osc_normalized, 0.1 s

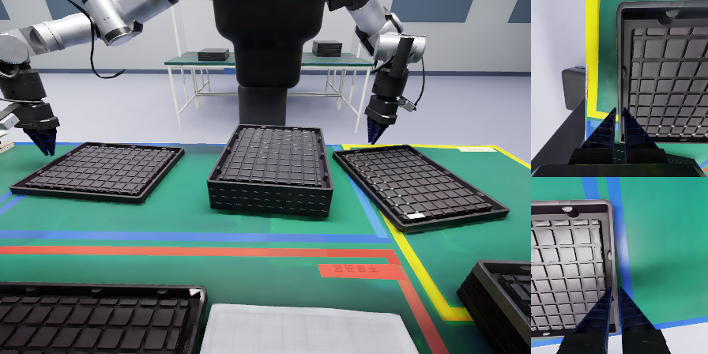R 231 -665 50, 15 -2 -99, -12 -99 0, 17. L 124 355 49, 0 0 -100, 97 22 0, 16. Camera 915 -4 406, -84 0 -54, -1 100 1

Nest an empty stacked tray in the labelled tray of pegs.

[0.001, 0.001, -0.008, 0.000, 0.000, 0.000, 0.69, -0.006, 0.009, -0.013, 0.000, 0.000, 0.000, 0.70]
